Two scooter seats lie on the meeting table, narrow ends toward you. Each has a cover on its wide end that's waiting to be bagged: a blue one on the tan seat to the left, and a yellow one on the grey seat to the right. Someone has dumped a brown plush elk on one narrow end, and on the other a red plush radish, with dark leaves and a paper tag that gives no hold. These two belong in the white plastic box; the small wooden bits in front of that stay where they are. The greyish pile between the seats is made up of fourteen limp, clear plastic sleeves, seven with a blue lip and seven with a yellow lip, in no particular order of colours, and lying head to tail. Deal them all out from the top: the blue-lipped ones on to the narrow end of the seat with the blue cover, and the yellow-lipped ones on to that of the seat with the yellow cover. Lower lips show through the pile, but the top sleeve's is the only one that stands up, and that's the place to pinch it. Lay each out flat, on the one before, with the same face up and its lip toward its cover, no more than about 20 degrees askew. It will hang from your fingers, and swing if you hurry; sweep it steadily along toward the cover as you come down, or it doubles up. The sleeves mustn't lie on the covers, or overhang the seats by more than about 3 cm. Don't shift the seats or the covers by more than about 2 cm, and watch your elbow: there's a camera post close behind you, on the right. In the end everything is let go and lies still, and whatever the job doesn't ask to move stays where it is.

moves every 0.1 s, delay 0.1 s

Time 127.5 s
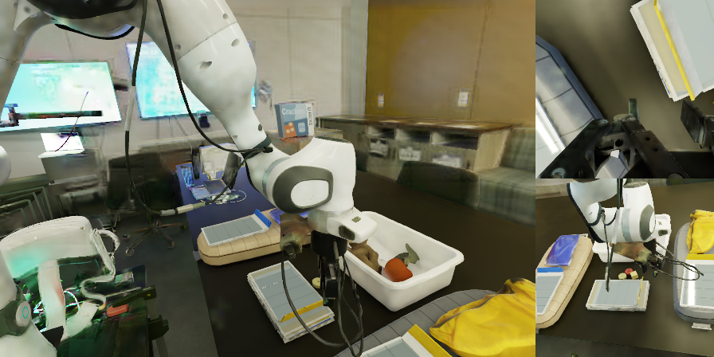C518 R525607373496600500501500600046e449461342

R476522516501470496500
R483525512501473496500
R490526508501476496500
R497527504501482496500
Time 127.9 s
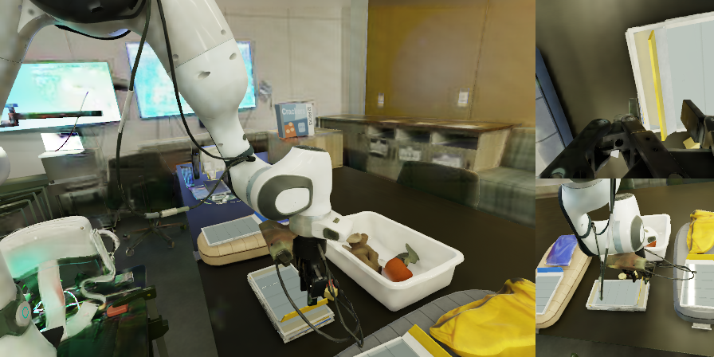C518 R516612379496600499476500597046e448461343

R501524503501487496500
R504521502501490496500
R506518502501492496500
R508516501501492496500
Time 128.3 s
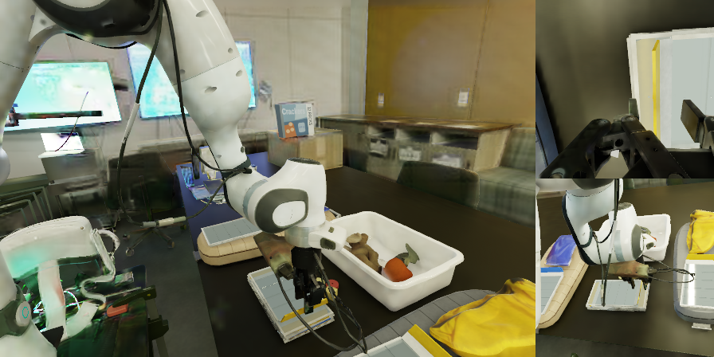C518 R514618379496600499467500594046e451464344

R509515501501493496500
R510515501501493496500
R511515501501493496500
R511512500501494496500
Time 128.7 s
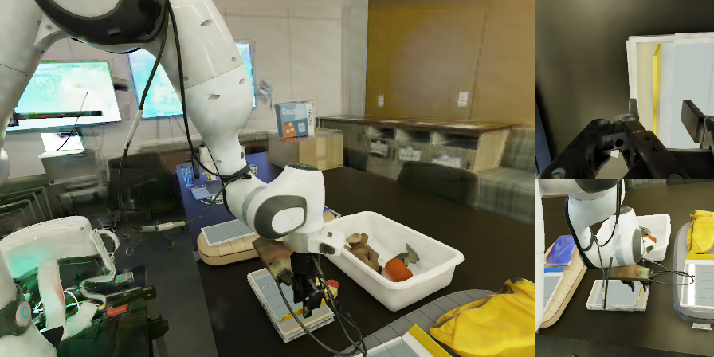C518 R513621379496600499464499593046e452466344

R511510500501495496500
R511507500500495496500
R511506500500495496500
R511506500500495496500
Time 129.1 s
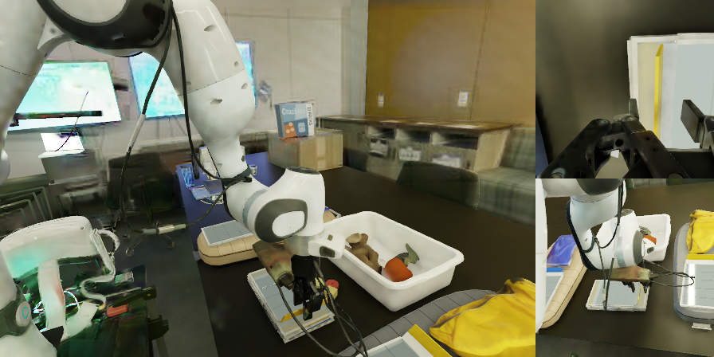C518 R514622379496600499463499593046e453467344

R510506500501495496500
R508506501501496497500
R505504501500497498500
R503502501
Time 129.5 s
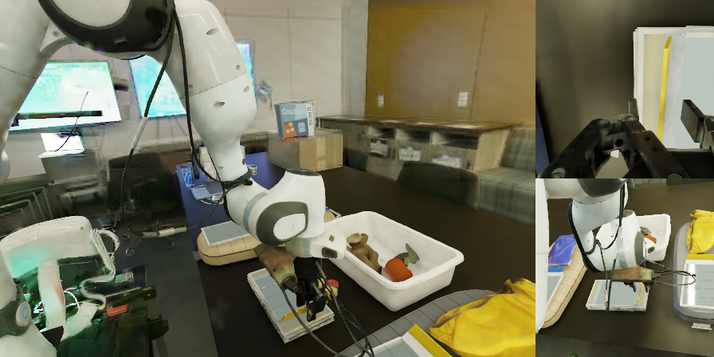C518 R516624379499600500460500592046e454468345

R502500501
hold
hold
hold
